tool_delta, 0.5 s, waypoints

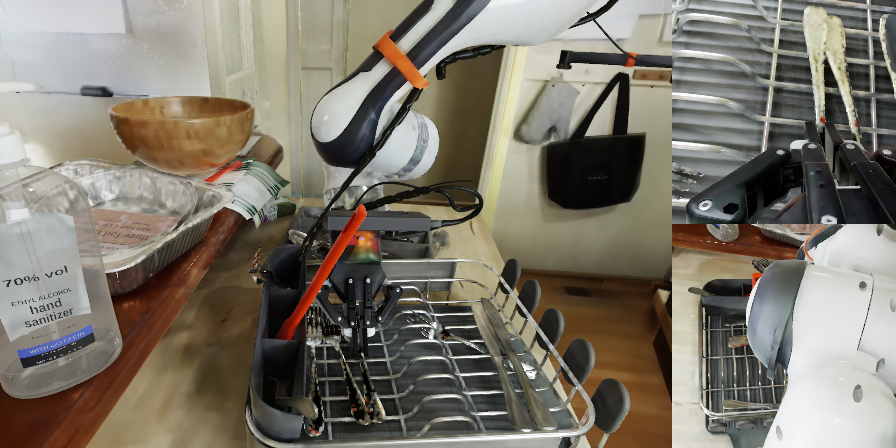R 42 413 449, 5 79 -62, -98 -7 -16, 11. Camera 472, 1 45 89, 100 -3 0

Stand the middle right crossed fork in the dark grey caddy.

R527473470499500502489
